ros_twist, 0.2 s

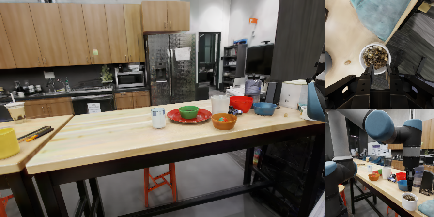R 278 -300 121, 6 3 -100, -94 -35 -6, 22. Camera -30 708 327, 85 -44 -29, -47 -88 -6

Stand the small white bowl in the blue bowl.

twist: {linear: {x: -0.063, y: -0.035, z: 0.001}, angular: {x: -0.02, y: -0.02, z: 0.00}}
gripper: {position: 0.022}
